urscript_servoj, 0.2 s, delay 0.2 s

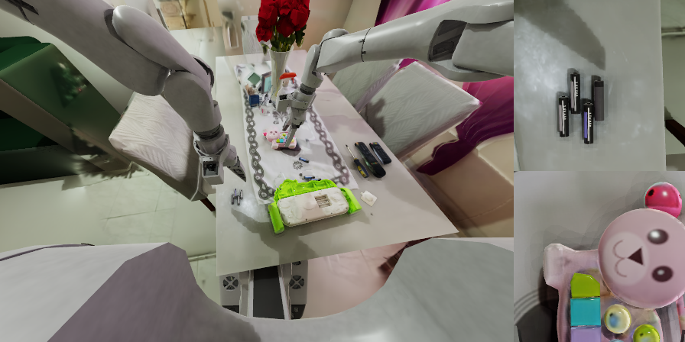R joints 48 -30 -120 -75 43 -32 55, 581 -124 50, -1 17 -99, 100 -2 -1, 101. L joints -89 38 149 -143 -5 -2 -48, 297 134 122, 0 1 -100, -8 100 1, 118. Base. Head 0 58. Camera 47 24 588, 52 0 -85, -1 -100 -1
servoj([0.8301, -0.5195, -2.0928, -1.3069, 0.7559, -0.5622, 0.9604]) # right
rq_move(39) # right
servoj([-1.5538, 0.6606, 2.6090, -2.4954, -0.0868, -0.0369, -0.8359]) # left
rq_move(4) # left
set_base([0.000, 0.000, 0.0000])
set_head([0.0000, 1.0070])

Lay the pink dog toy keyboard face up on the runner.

servoj([0.7890, -0.4987, -2.0912, -1.2761, 0.7533, -0.5498, 0.9402]) # right
rq_move(41) # right
rq_move(0) # left
set_base([0.000, 0.000, -0.0001])
